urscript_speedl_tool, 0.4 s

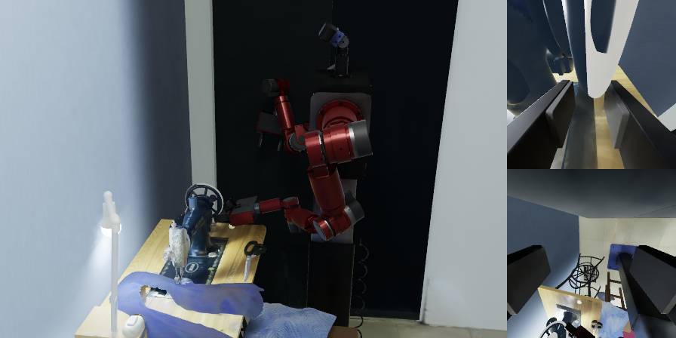R 72 718 2272, -22 97 4, 97 22 -10, 78. L -129 841 1795, -95 28 16, 16 1 99, 28. Camera 932, 0 34 94, 100 0 0

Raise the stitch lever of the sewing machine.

speedl(in_tool([0.000, 0.000, 0.000, 0.00, 0.00, 0.00]), a=5) # right
rq_move(0) # right
speedl(in_tool([-0.050, -0.003, -0.004, -0.14, -0.12, 0.03]), a=5) # left
rq_move(166) # left
